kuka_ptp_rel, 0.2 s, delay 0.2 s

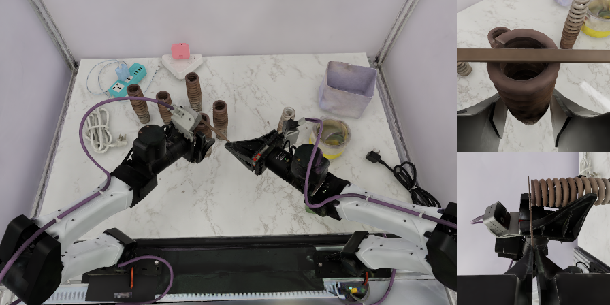R joints 50 65 31 33 1 89, 220 16 262, 65 76 -1, 0 -2 -100, 3. L joints -31 61 30 18 9 3, 294 94 187, 73 -64 -22, -66 -75 -1, 48. Camera -184 15 936, 49 1 -87, 2 -100 -1

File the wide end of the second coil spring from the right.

R: PTP_REL {A1 0.27, A2 1.75, A3 1.39, A4 3.23, A5 0.66, A6 -0.04}
R: GRIP(0.0)
L: PTP_REL {A1 0.04, A2 0.09, A3 -0.15, A4 0.35, A5 0.21, A6 0.05}
L: GRIP(3.7)
